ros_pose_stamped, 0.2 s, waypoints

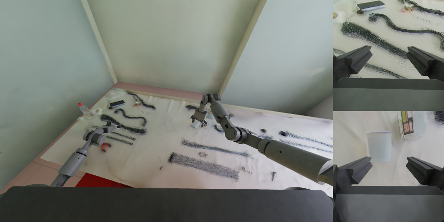R 709 -286 77, 11 -8 -99, -59 -80 0, 74. L 685 481 83, 73 1 -69, 2 -100 1, 74. Base. Camera 108 -2 883, 69 1 -72, 1 -100 0
right_pose: {position: {x: 0.7087, y: -0.2858, z: 0.0768}, orientation: {x: 0.948, y: -0.312, z: 0.063, w: 0.021}}
right_gripper: {position: 0.0742}
left_pose: {position: {x: 0.6855, y: 0.4812, z: 0.0833}, orientation: {x: -0.918, y: -0.012, z: -0.396, w: 0.002}}
left_gripper: {position: 0.0742}
base: {forward: 0.0000, left: 0.0000, turn_left: 0.000}

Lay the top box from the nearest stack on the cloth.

right_pose: {position: {x: 0.7396, y: -0.2807, z: 0.0583}, orientation: {x: 0.948, y: -0.312, z: 0.062, w: 0.021}}
left_pose: {position: {x: 0.6856, y: 0.4809, z: 0.0835}, orientation: {x: -0.917, y: -0.012, z: -0.398, w: 0.000}}
base: {forward: 0.0000, left: 0.0000, turn_left: -0.001}
